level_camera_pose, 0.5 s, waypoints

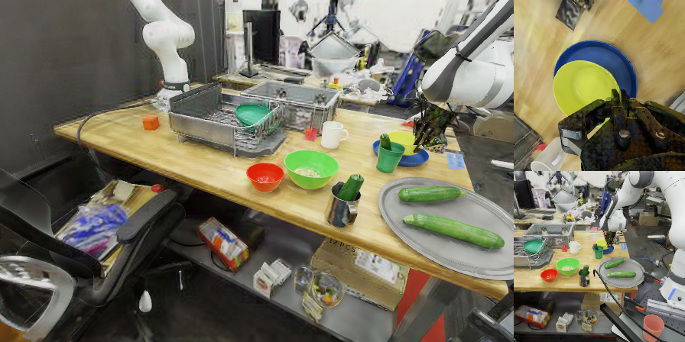R 542 379 737, -2 97 25, 16 25 -96, 5. Camera 444, 1 55 84, 100 -2 0
R636595434498597525516525404005

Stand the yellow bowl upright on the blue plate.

R635600437495597525516526405000
